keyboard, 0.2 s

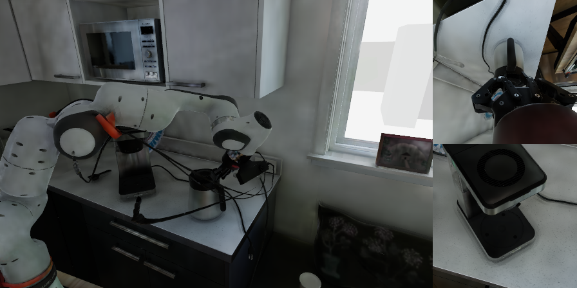R -1 499 879, -40 82 42, -72 0 -69, 43. Camera 696, -1 37 93, 100 2 0

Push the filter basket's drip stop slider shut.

> a26 r14 w13 i2 j1 x15
